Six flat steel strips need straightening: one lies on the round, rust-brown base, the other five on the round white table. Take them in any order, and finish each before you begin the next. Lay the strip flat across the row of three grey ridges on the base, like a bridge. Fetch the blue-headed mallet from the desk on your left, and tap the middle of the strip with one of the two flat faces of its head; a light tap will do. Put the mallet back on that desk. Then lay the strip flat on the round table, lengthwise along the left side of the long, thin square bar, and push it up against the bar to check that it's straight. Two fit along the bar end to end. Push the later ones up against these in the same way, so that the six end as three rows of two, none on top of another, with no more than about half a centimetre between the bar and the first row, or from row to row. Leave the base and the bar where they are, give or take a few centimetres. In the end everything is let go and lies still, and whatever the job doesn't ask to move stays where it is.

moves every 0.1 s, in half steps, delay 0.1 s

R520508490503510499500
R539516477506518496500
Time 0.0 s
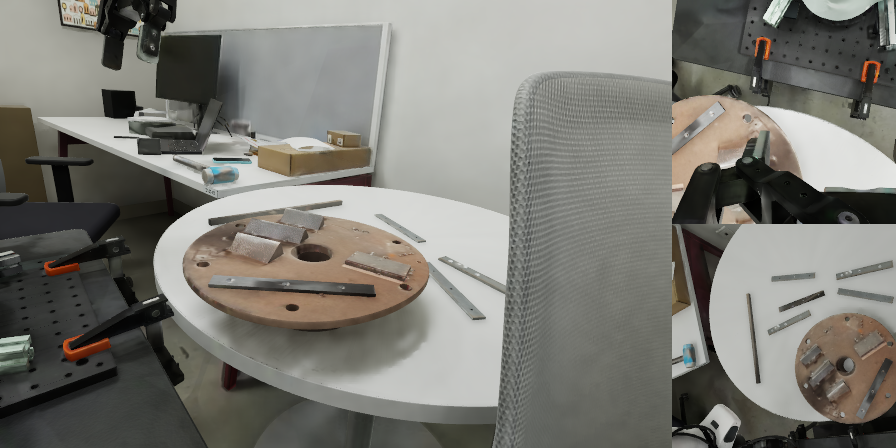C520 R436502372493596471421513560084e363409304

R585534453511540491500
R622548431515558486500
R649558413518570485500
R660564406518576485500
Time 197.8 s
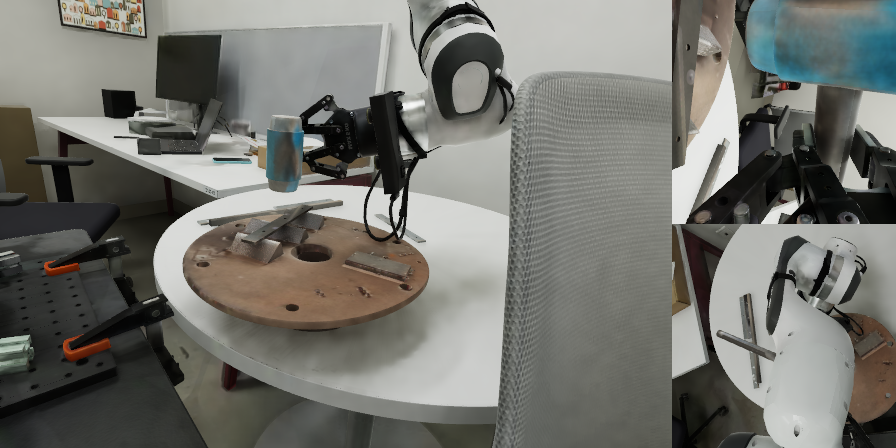C520 R478525401404527507473404497027e466438343

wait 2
R501522503
R504544501
R504572501
R502594501
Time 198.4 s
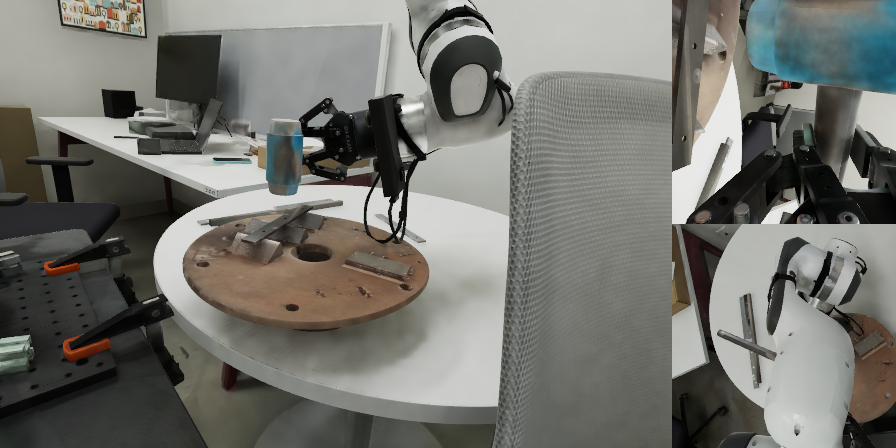C520 R478527401404528508472404497027e466438343

R501610498
R501596496499494504490
R505516497499494502490
R512444496500494500490
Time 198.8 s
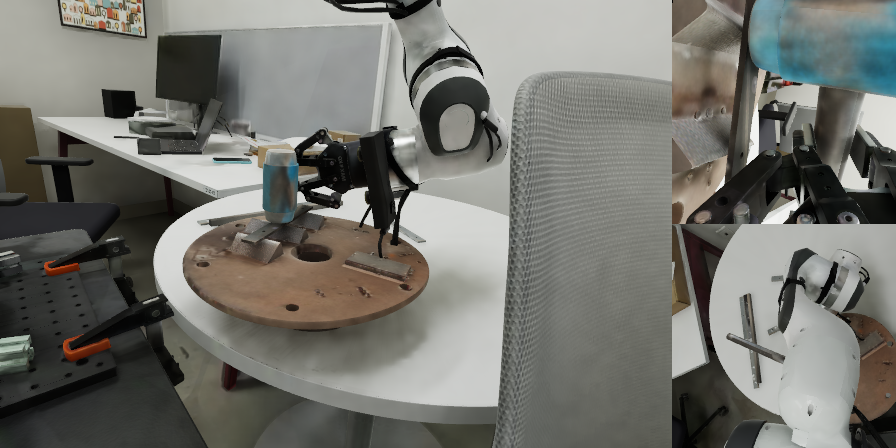C520 R476537401404526509474404497027e468443344

R518422496499494496490
R513406494499494497490
R508424496
R503452497
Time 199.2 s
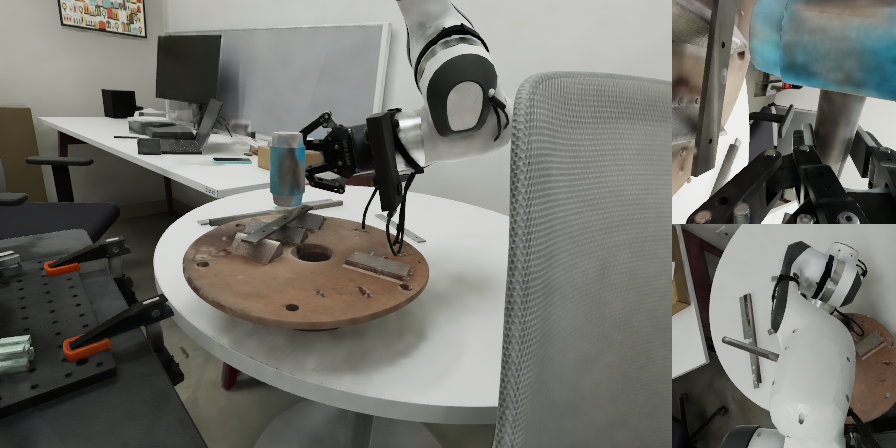C520 R478529401404528507472404495027e467440344

R499478497
R495492496496500507490
R495496496496502507490
R497494497496502507490
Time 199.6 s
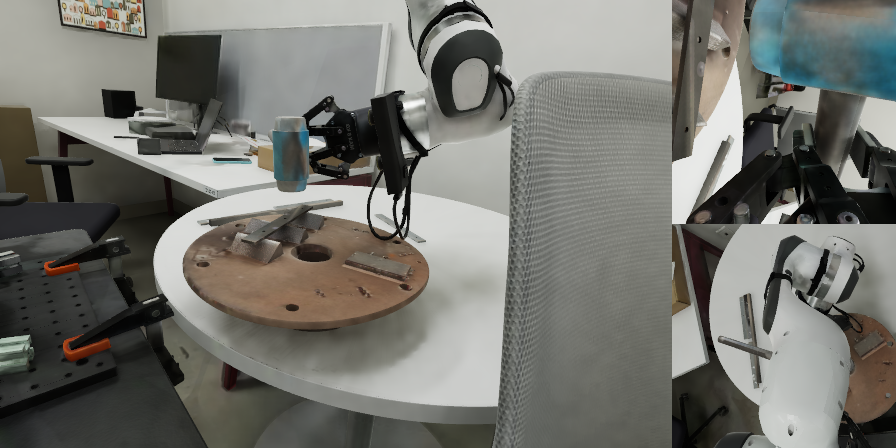C520 R479526401405529506470405495027e465437344

R499494497496502505490
R502494501
R501498503
R501500504
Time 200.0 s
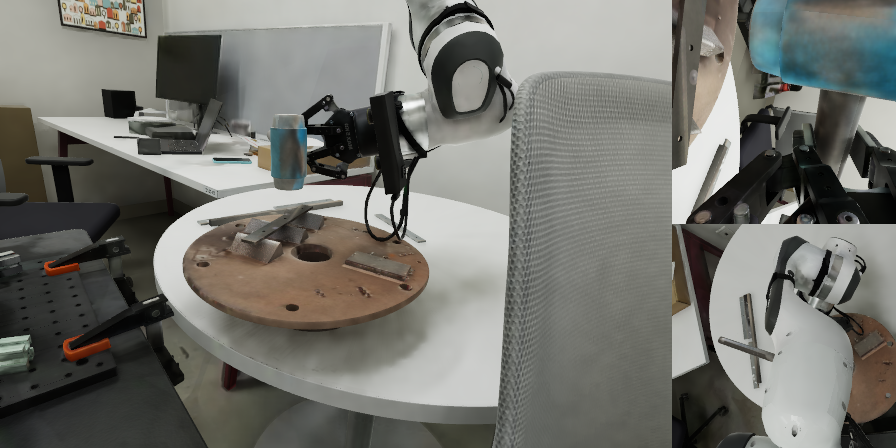C520 R478525400404528506472404496027e466437343

R503502505
R503502503
R504502501
R506500502
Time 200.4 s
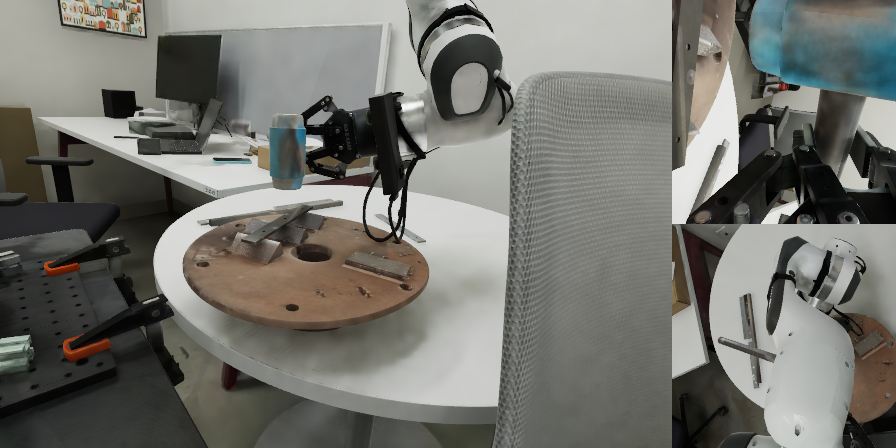C520 R478525401404527506473404497027e466438343

R506500502
R504500501
hold
hold
hold
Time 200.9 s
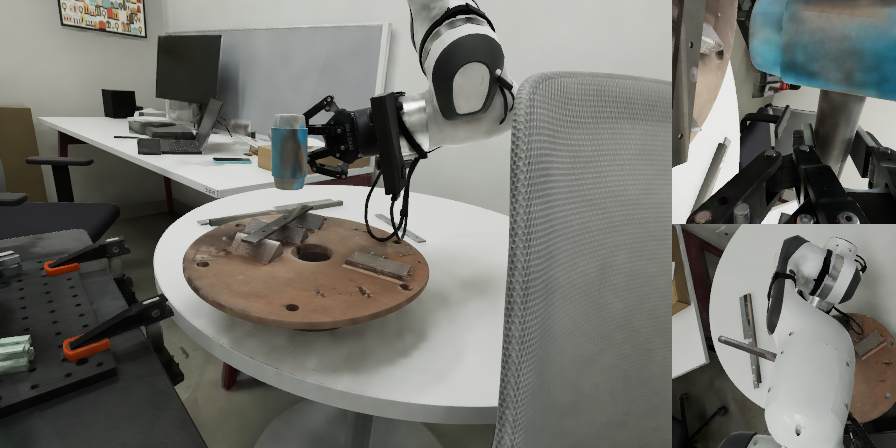C520 R478525401404527507473404497027e466438343

hold
R489500522502496494490
R478500541504494489490
R454502588507488473490
R432506627511484460490
R411506654513480447490
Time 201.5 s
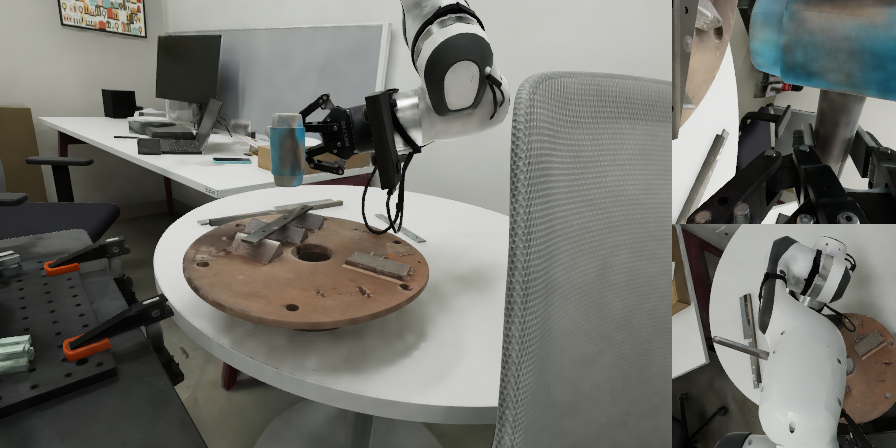C520 R476525408405531505469405492027e465437345

R395500663514476439490
R392500660515476437490
R395502651515476435490
R406510644517478436490
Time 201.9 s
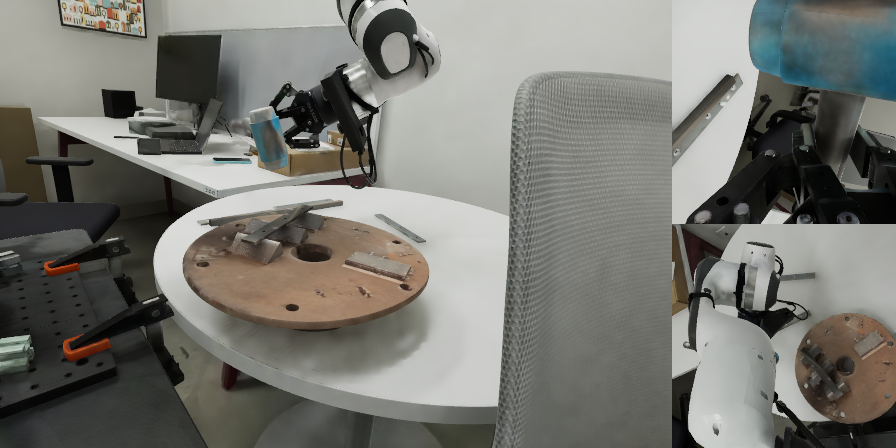C520 R462525437415553499449417480027e456430356

R416518639520478435490
R424526639523478436490
R427528642525476437490
R430528647529476438490
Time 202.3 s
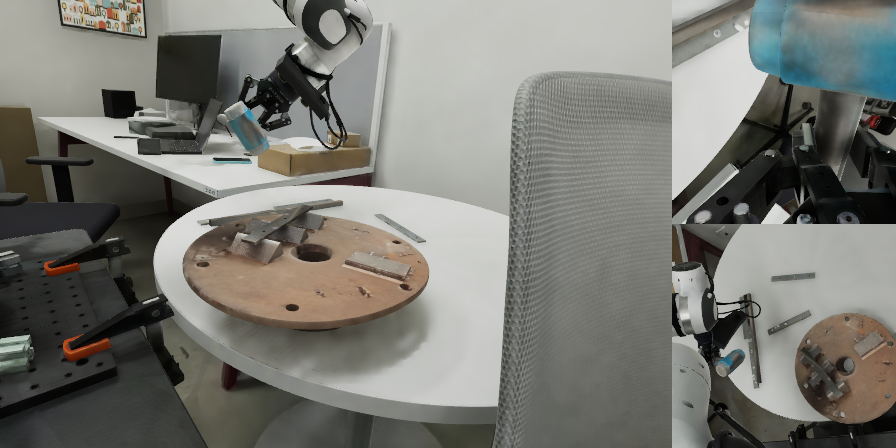C520 R446527462432574497431436467027e445424366

R432528654531476439490
R434526661533476439490
R436526668535476440490
R438530680538476443490
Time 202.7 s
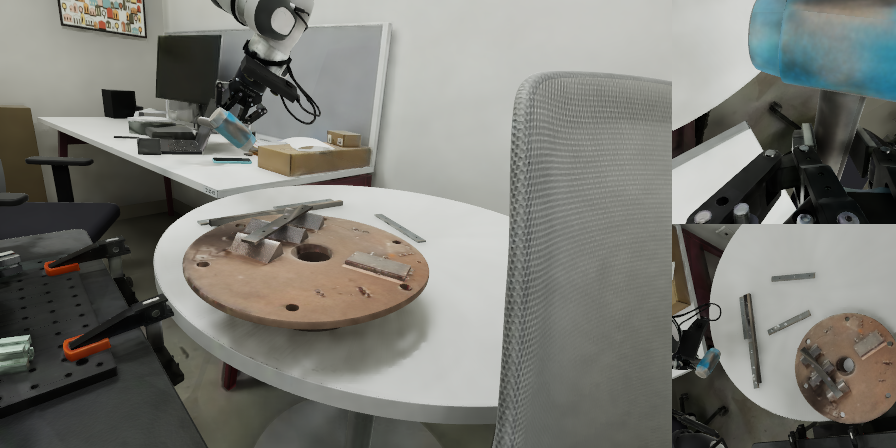C520 R431531484454589501422460452027e436425376

R440536687541474446490
R442540694543474447490
R440540699544474449490
R442548694544474451490
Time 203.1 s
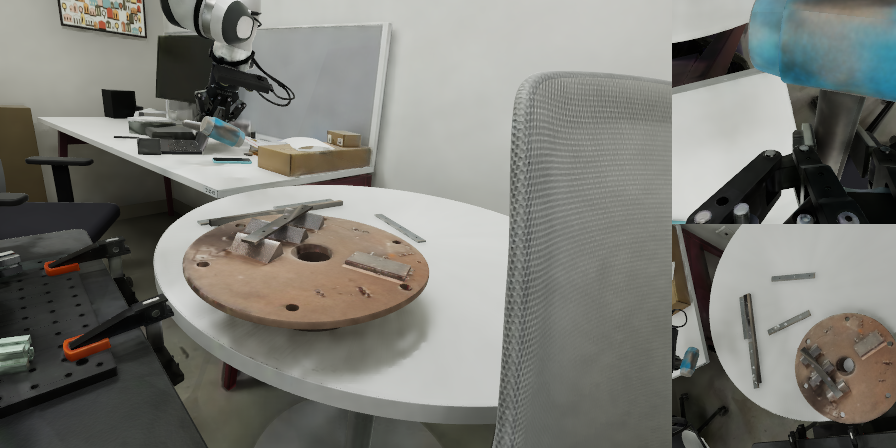C520 R418537508476596512421488439027e427431388

R442554687540474454490
R451576665536478461490
R460592647532480466490
R475600618528484473490
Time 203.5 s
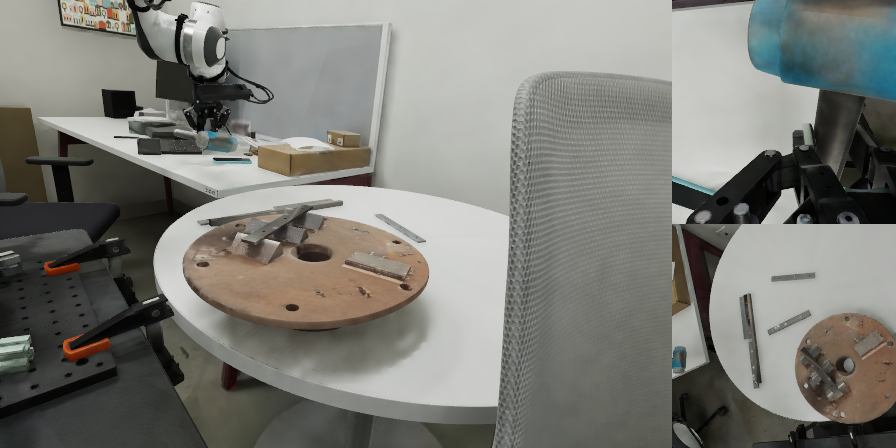C520 R408548528492597523427510433027e417445401

R485598596524486478490
R495578578520488484490
R497556566519488487490
R499530559519488487490
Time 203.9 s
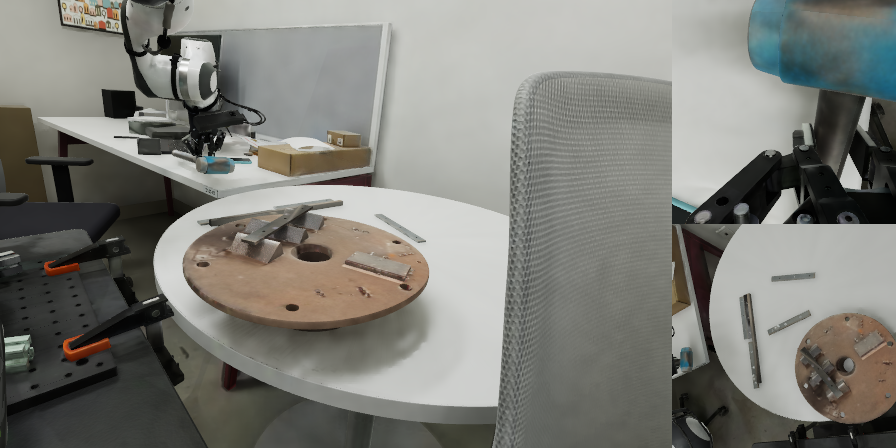C520 R404566536496597526428515432027e412461408

R499514554519488487490
R496502549517486487490
R494496544517486487490
R494496538515486486490
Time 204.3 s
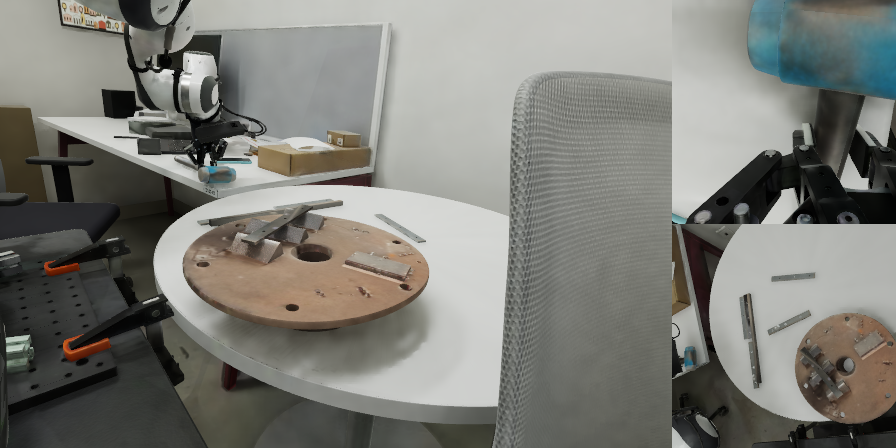C520 R405572539496596528428516433027e411468410

R493498534513486485490
R494498530513486485520
R495498528513486487520
R494498525513486487520
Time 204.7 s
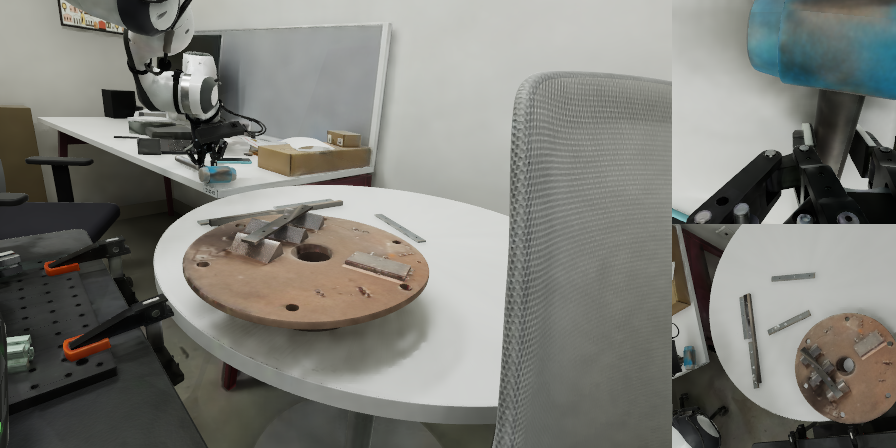C520 R404572540496596529428517433030e410470410

R495502522511486487512
R492510516508486488500
R492512512508484488500
R492512512508486490500
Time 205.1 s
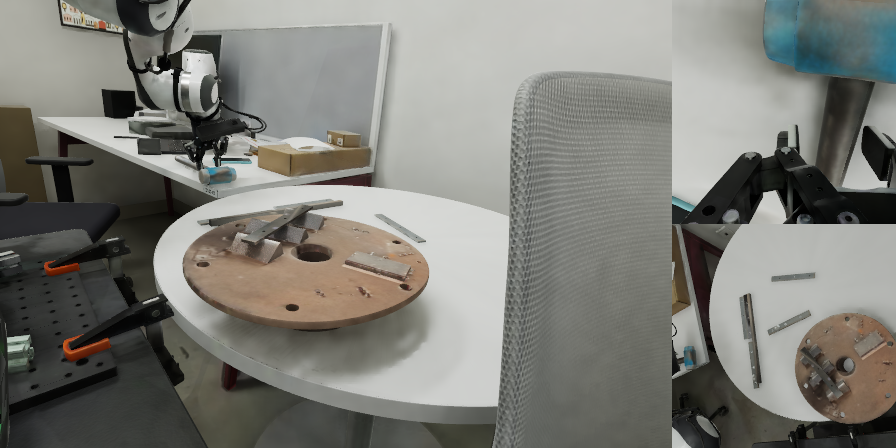C520 R404570542498595530429520433047e410470410

R495510509507490492500
R500506506504494495500
R503500503
R504496501
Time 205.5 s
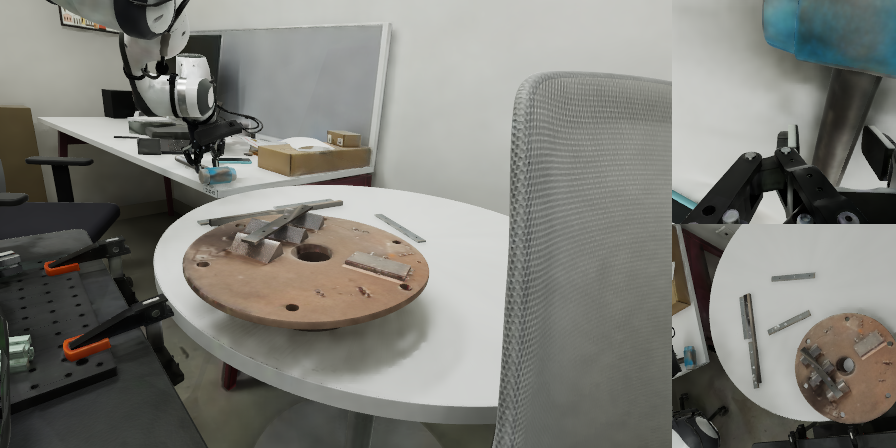C520 R403572543500594533433525430047e408472410

R504494501
R503474499
R501454498
R500404494
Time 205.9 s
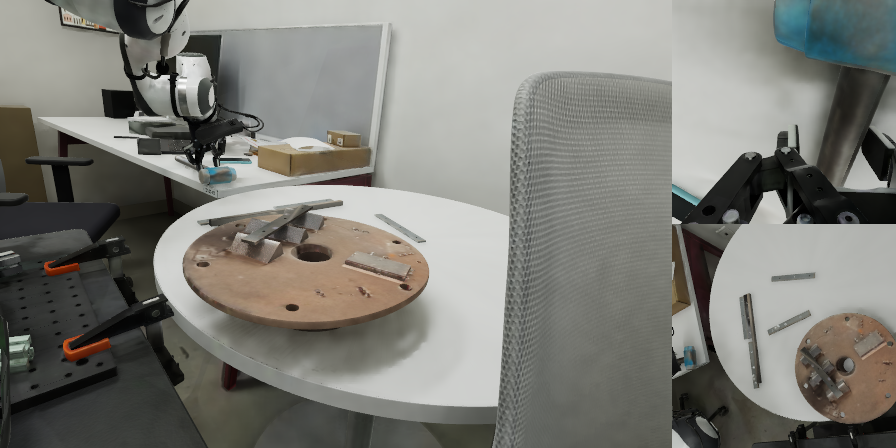C520 R404571544500594534433526430047e408471410

R500358487
R511338460495506503500
R521344425490510505500
R538388367485520508500
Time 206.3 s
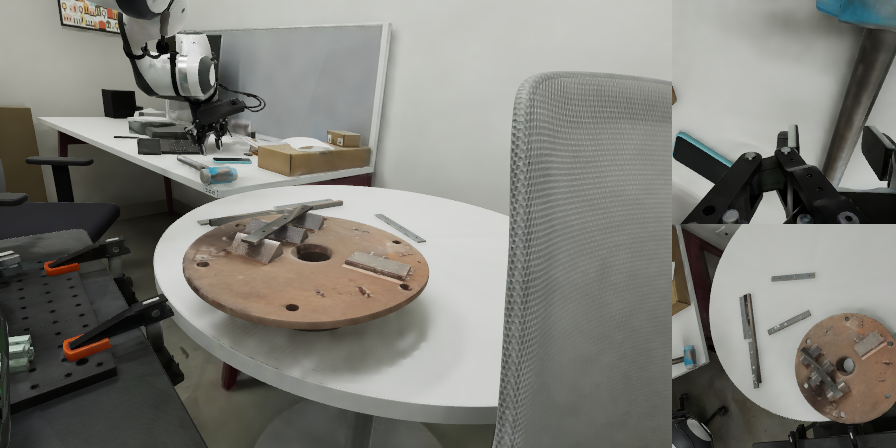C520 R405554547502592538434529431047e409462409

R552430324482528511500
R562466287479536512500
R569482268481540513500
R571488256481542513500
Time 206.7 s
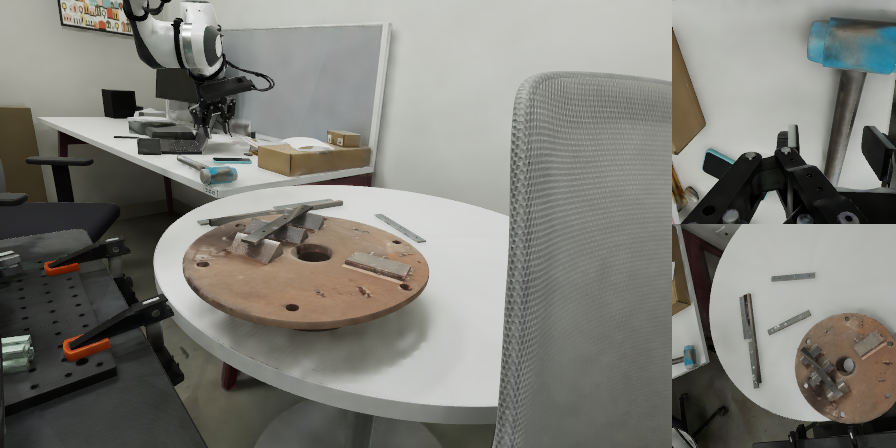C520 R415542533503594534426525438047e414441400

R570486251484544511500
R570482251484544511500
R568478253484544509500
R566476256485544508500
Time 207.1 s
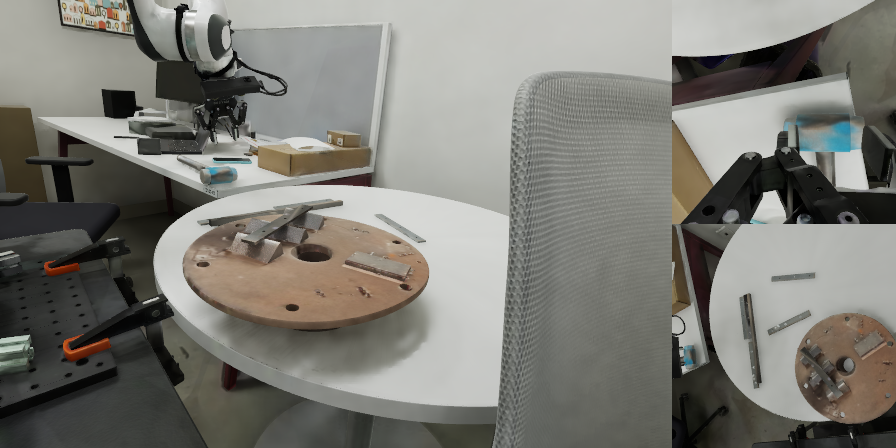C520 R428542506504596527415517451047e418424386

R565476260487546508500
R563476266489546509500
R564478268489546509500
R564478270489544507500
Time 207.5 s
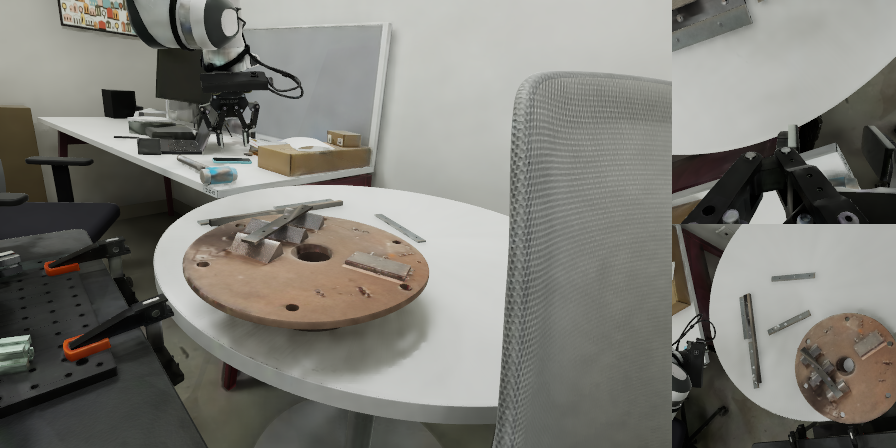C520 R441540478504598520406511468047e418411371

R562480274487542506500
R562480276490540505500
R563480279490538505500
R561480278487538506500
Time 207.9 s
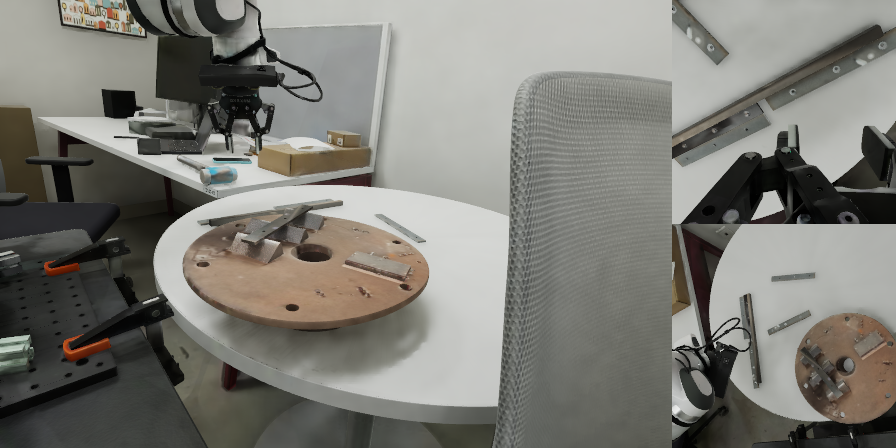C520 R454538450505599514401506488047e414403357

R561480280487538506500
R557480283487538508500
R554482286487538508500
R551482289489538509500
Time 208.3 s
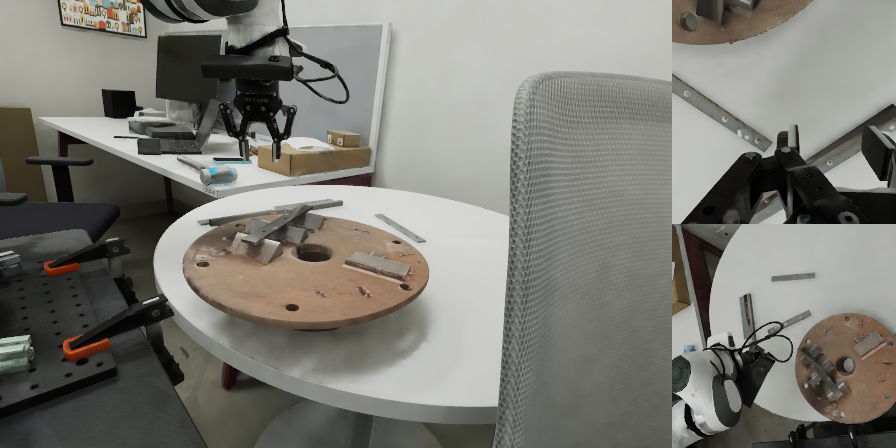C520 R468536422505600508400504506047e408399345

R549484295489538509500
R538486315491536509500
R532488334491532509500
R516490370491524508500
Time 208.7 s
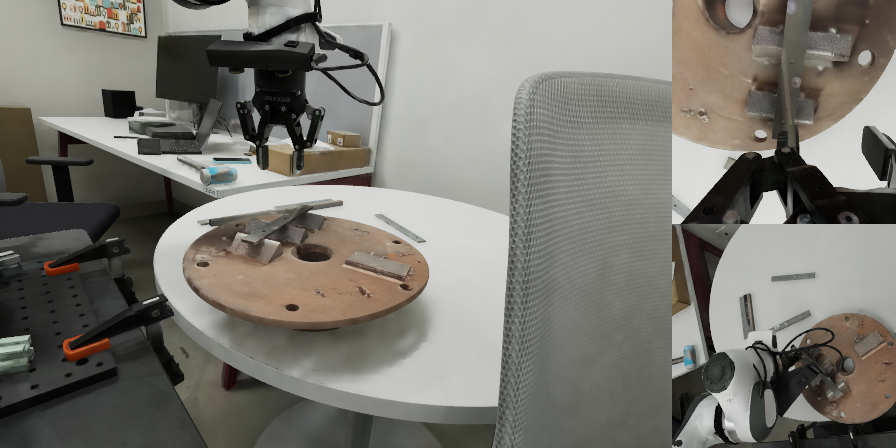C520 R481534396502600503403502525047e405397337

R504494400492518506500
R486496434494510504500
R476498458494506504500
R470500469496502505500
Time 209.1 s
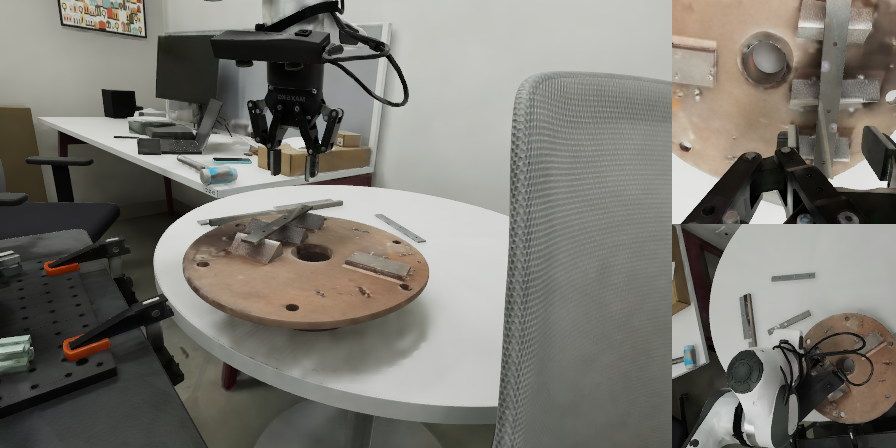C520 R486533384501600501406501533047e404397334

R469500473
R471500473
R471500473
R476498477
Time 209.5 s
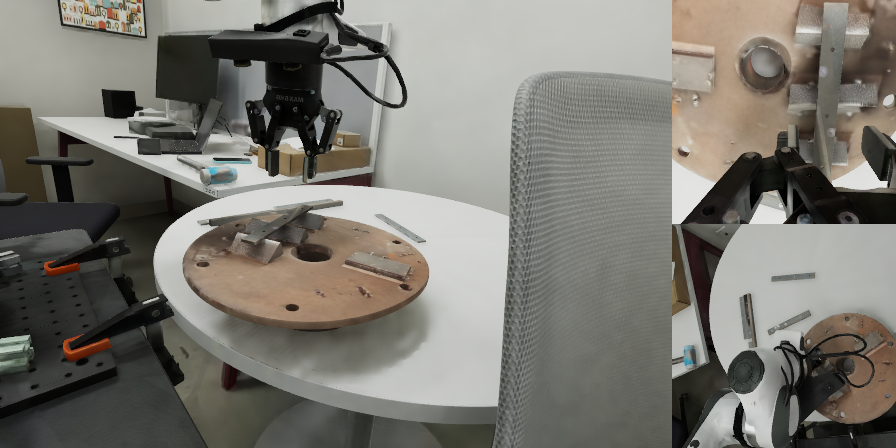C520 R485533383500600501406500534047e403397334

R484496484
R491496491
R497498497
hold
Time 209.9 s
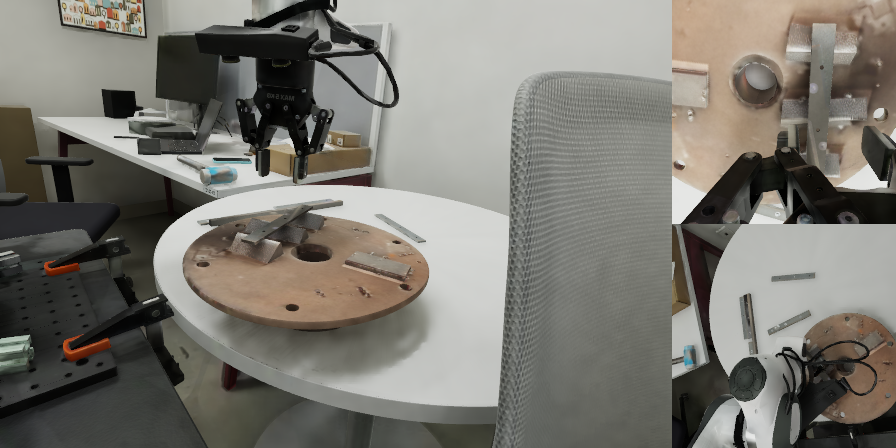C520 R482533380499600500406499534047e401397333

R503502503
R503502503
R503502503
R503502503
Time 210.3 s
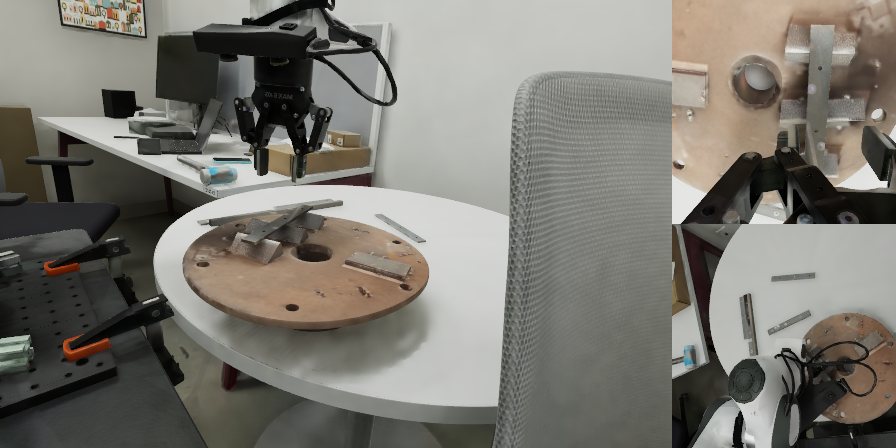C520 R482532380499600500406499534047e400397332

R504502501
R504502501
R504502501
R503502503
R503524503
R503544503
R503564503
R505576504
R503574503
R501566503
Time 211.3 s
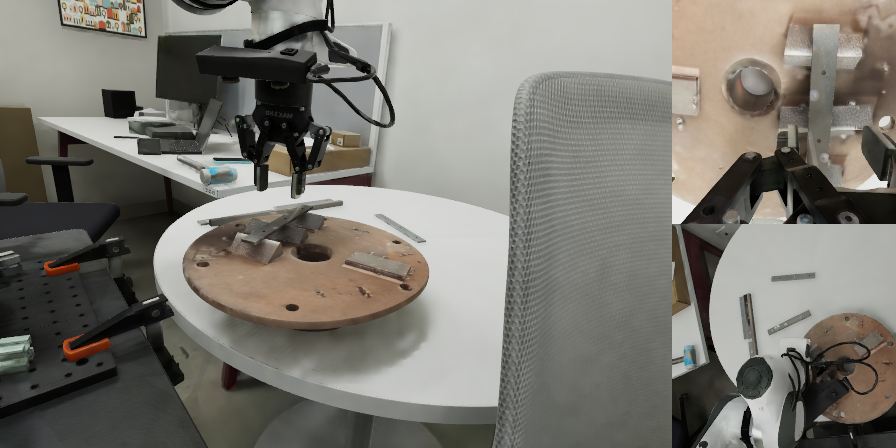C520 R482540380498600499406499534047e406398336

R501550503
R503538503
R503528503
R503522503
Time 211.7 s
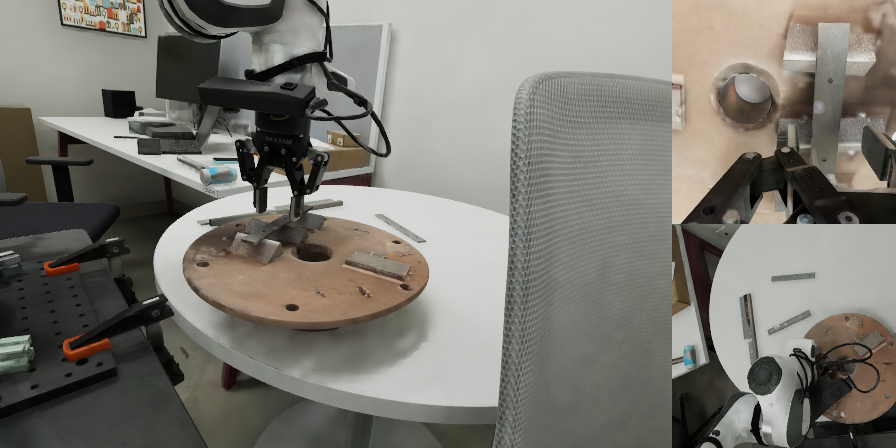C520 R482547380498600499406498534047e412399339

R503516503
R503514503
R503510503
R503508503
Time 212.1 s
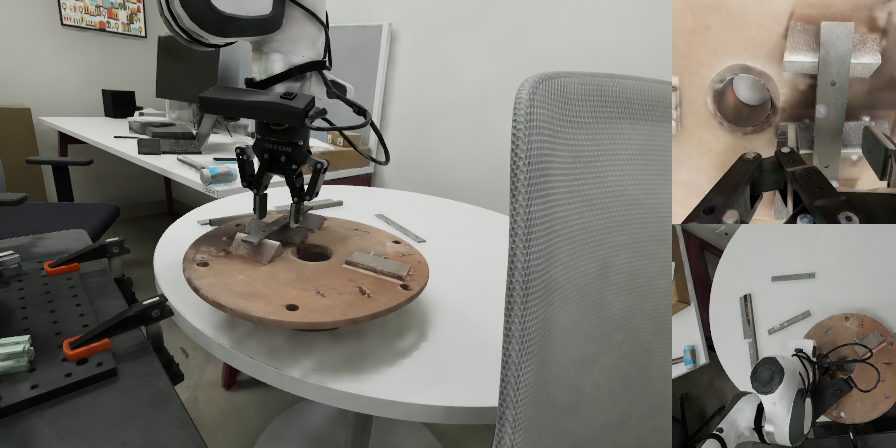C520 R482549380498600499406498534047e414399340

R503506503
R503504503
R503504503501500496460
R503504503501500496460
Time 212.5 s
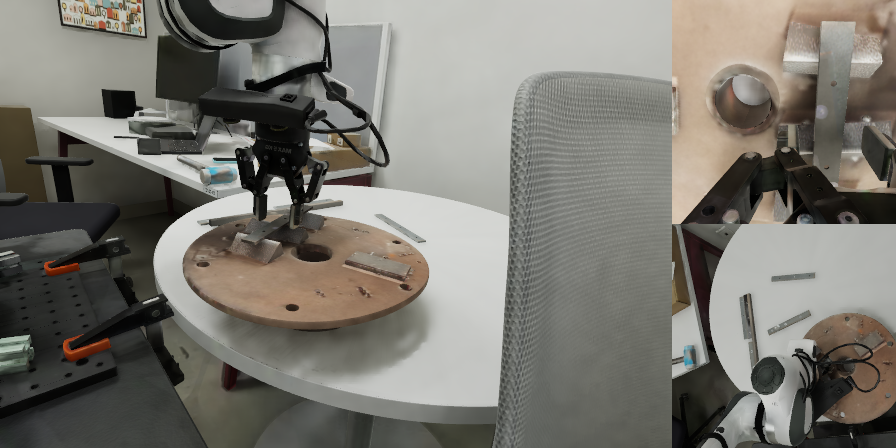C520 R482549380498600499406498534045e415400341

R502504501501502496460
R498504499501502498466
R496502499501502498476
R496502499501502498479
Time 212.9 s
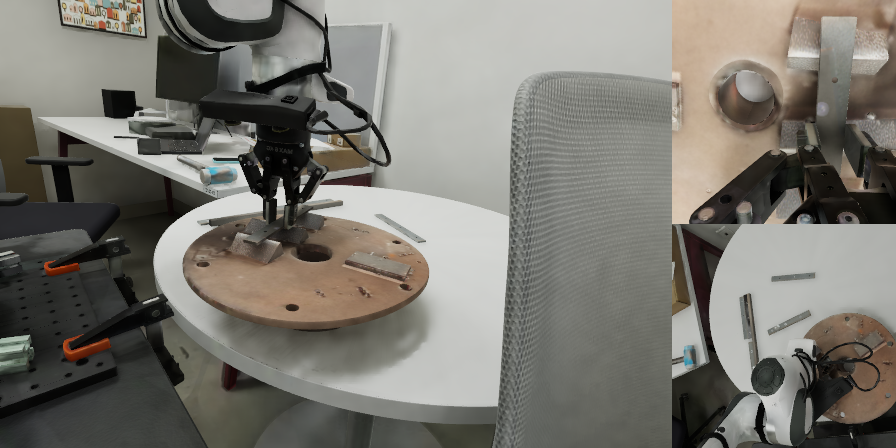C520 R482550381499600500406499533021e415400341

R496502499501502498479
R496502499500502500479
R496502499
R496502499
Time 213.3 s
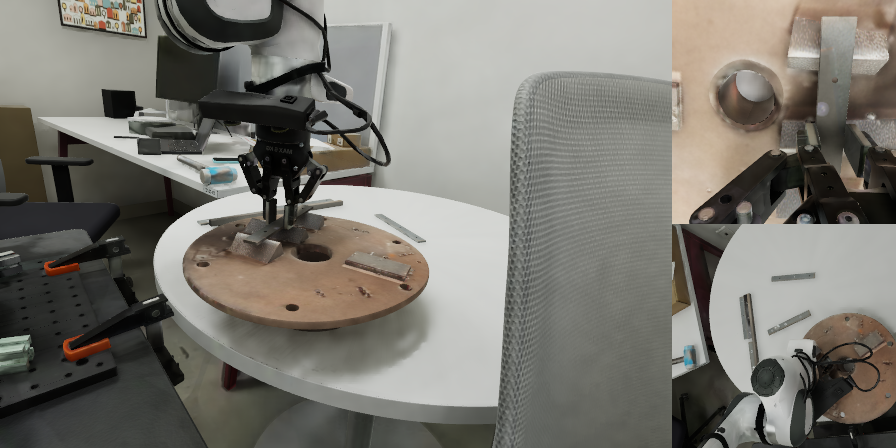C520 R482550381500600500406500533021e414399340

R496502499
R496502499
R496480499
R496458499
R489426513499504497490
R480394527499508497490
R460402569496516494490
R442422605492522491490
R422458639491526489490
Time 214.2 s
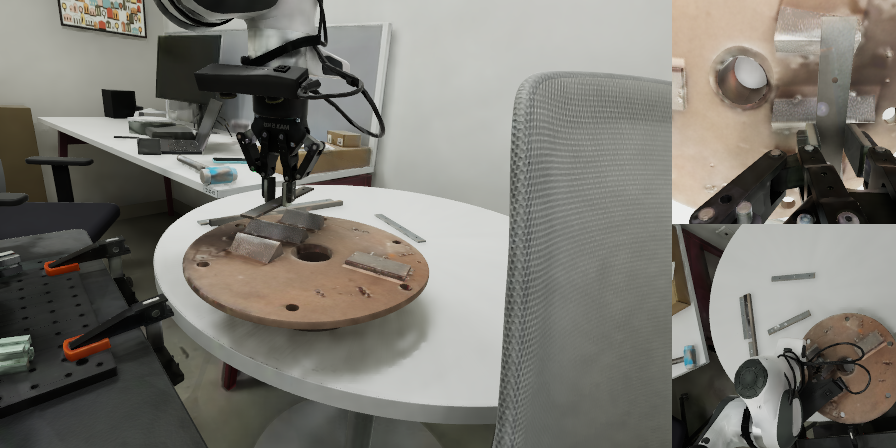C520 R480541386502600499407502537021e408398338

R412488656489530488490
R413506661489534490490
R420516665489536490490
R425522667488536492490
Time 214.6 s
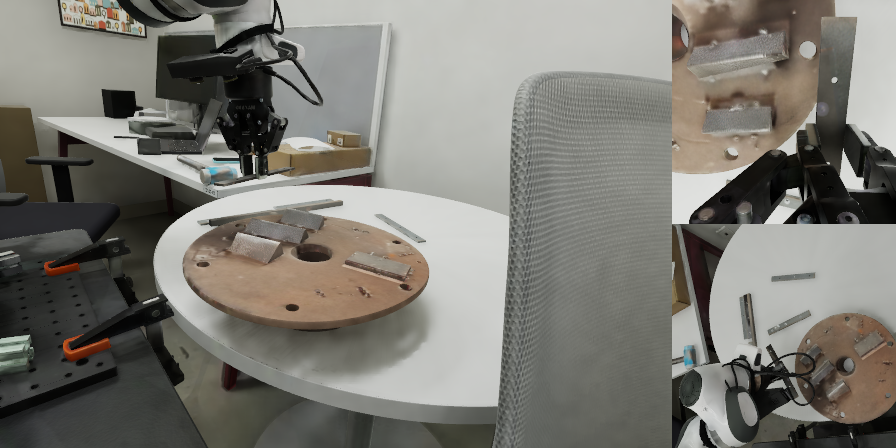C520 R466539408510599495414511549021e404398342

R430526673488538492490
R431528675486538491490
R432530678487538489490
R437540669487536489490
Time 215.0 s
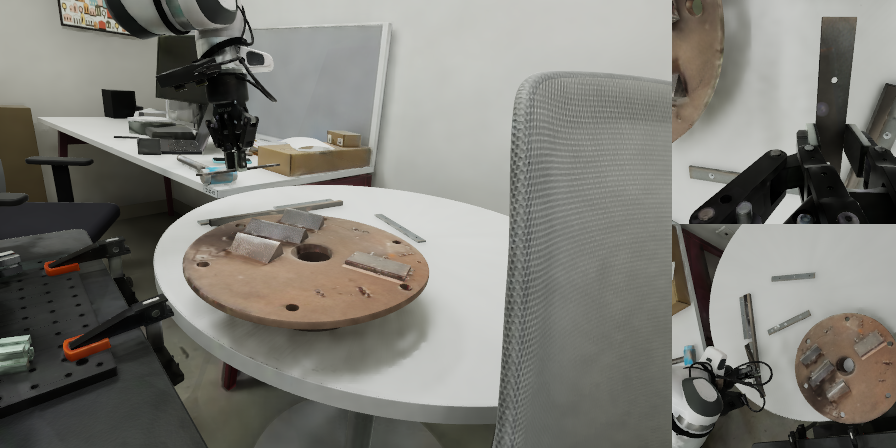C520 R455542428514599490422517561021e411401352

R441550659487534489490
R458574627486528491490
R473594601487522494490
R494602563489516494490
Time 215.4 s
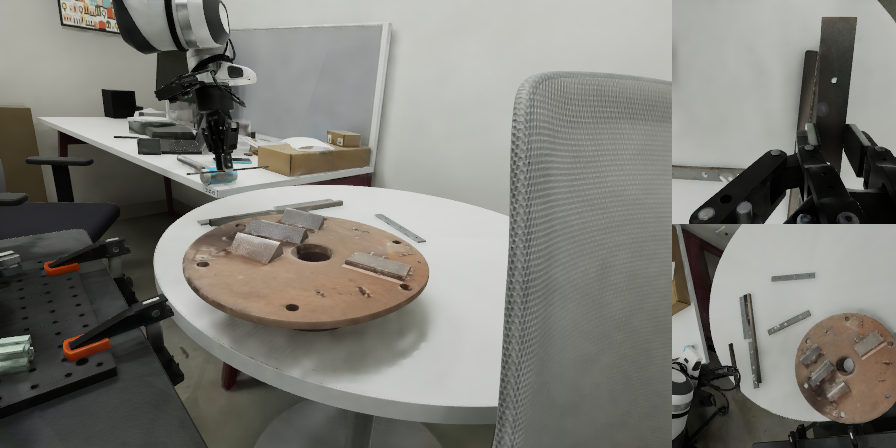C520 R442550453516597484434523571021e419412370

R509600537491512495490
R515580520491508495490
R516558516495504496490
R511534516497504495490
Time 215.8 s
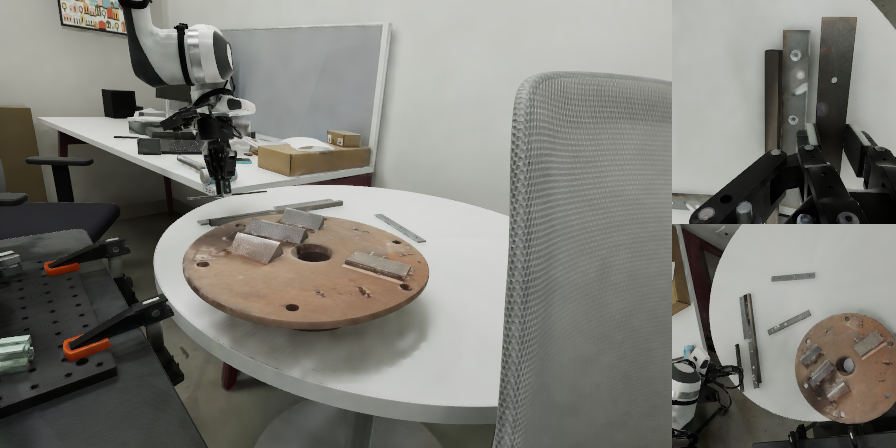C520 R440565457515597479438526574021e425422382

R511520516
R510510514497502495490
R508504513
R509500511
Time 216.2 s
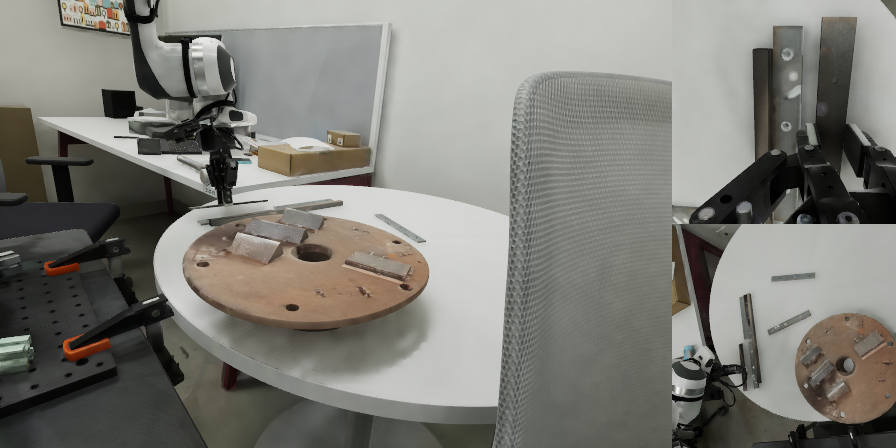C520 R441570458515597479438526574021e426425384

R509498509497500495490
R509496509498500493490
R509494509498500493490
R506494506
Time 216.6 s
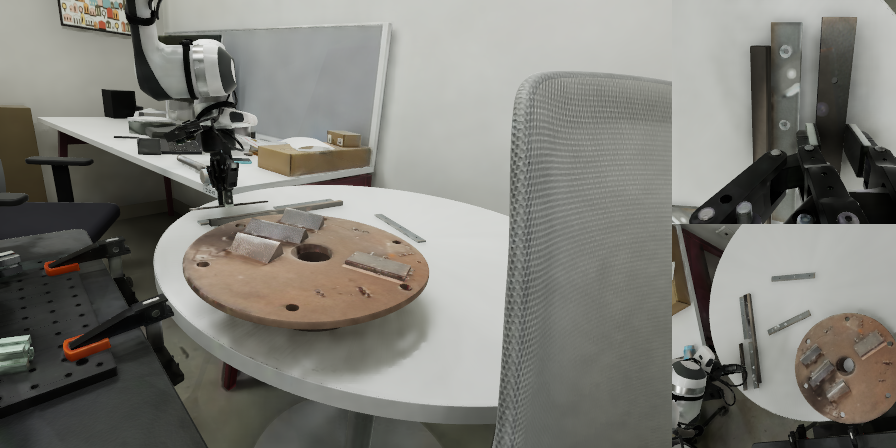C520 R441570458516597479438526574021e426426385

R503496503
R503498499
R504498495
R504500495
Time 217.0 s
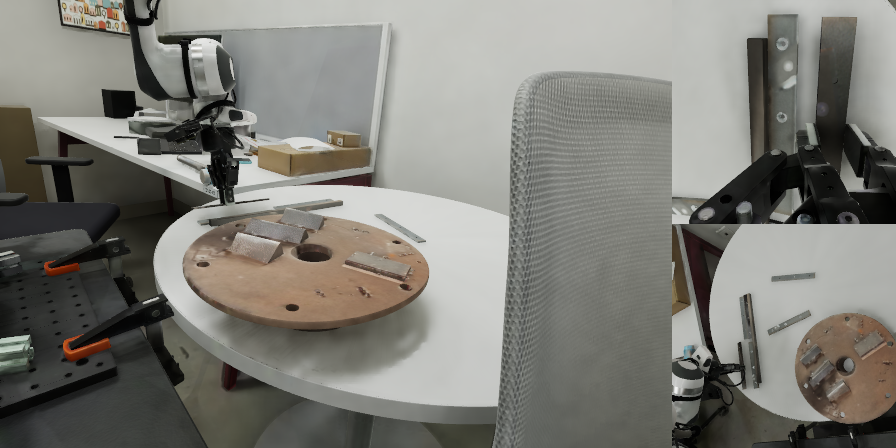C520 R441570459518596479439527574021e425426386

R501500496
hold
hold
hold
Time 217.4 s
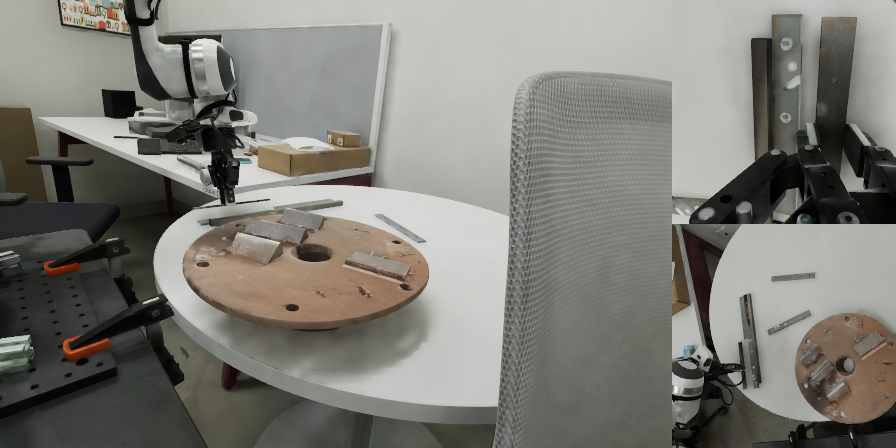C520 R442570459518596478439528574021e425426386

R500508500
R499518502
R501522503
R501522503
R501516504502502501514
R500508506502500501510
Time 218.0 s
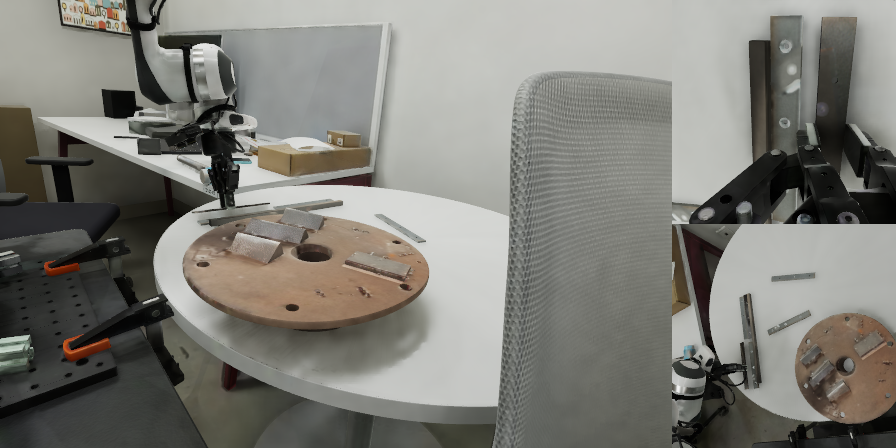C520 R442572458518596477439529574021e425428387

R500504506504500501510
R500502506
R499502504
R499502504
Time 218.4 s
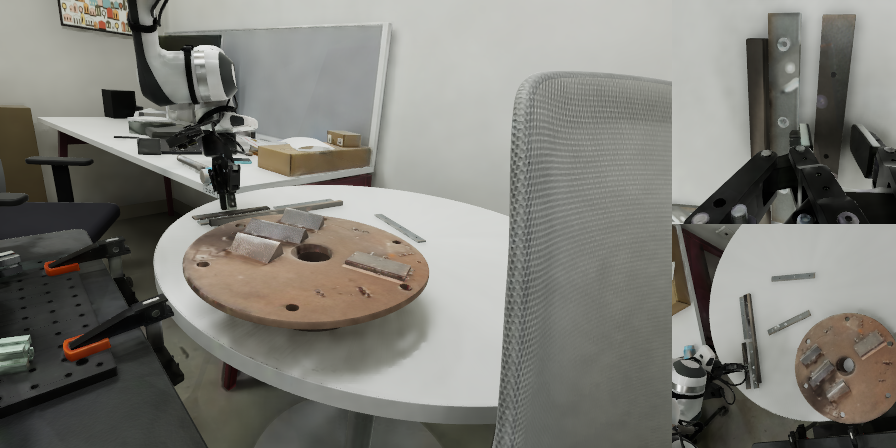C520 R442573459518596477439529574031e426428387

hold
hold
R498502499
R497502497
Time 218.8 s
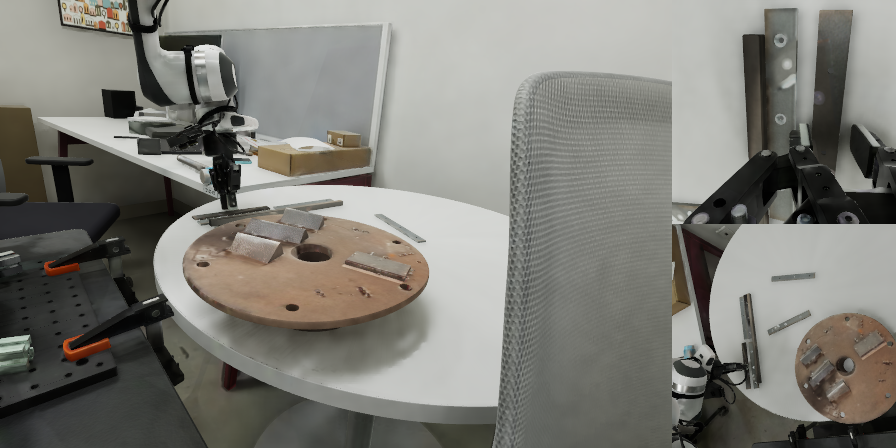C520 R442573460518596479439528574031e426428387

R497502495
R502506494
R506508496
R511506491
